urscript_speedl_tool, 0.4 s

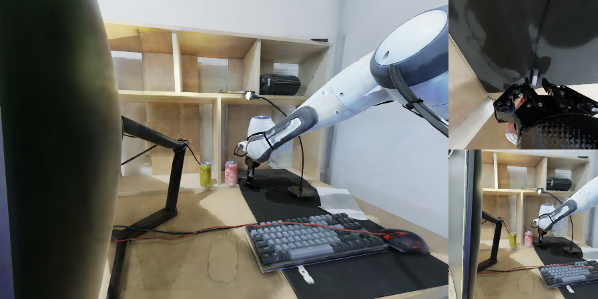R 127 290 754, -7 92 38, -23 35 -91, 42. Camera 338, 0 16 99, 100 0 0

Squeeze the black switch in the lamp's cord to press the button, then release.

speedl(in_tool([0.055, 0.088, -0.120, -0.01, 0.00, 0.00]), a=5)
rq_move(1)
